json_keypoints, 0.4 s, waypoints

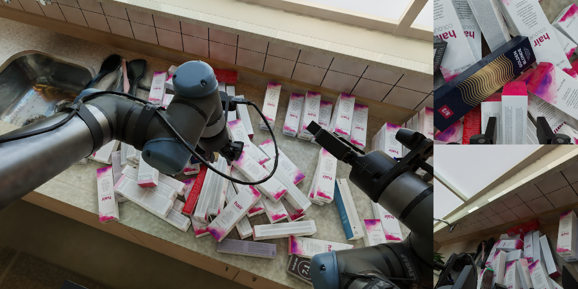R 524 -93 304, 66 69 -31, 37 -65 -67, 88. L 475 107 128, 7 -17 -98, 9 -98 18, 44. Camera 153 11 791, 47 16 -87, 33 -94 1
{"right": {"points": [445.2, -175.7, 340.9, 504.3, -58.2, 339.9, 543.8, -128.0, 268.1]}, "left": {"points": [467.1, 127.7, 245.5, 478.0, 75.7, 133.2, 472.0, 138.4, 121.8]}}

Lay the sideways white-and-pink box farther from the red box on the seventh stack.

{"right": {"points": [445.3, -175.9, 341.0, 504.3, -58.3, 340.1, 543.9, -128.0, 268.3]}, "left": {"points": [468.2, 122.4, 215.1, 479.2, 70.5, 102.8, 472.8, 133.1, 91.5]}}
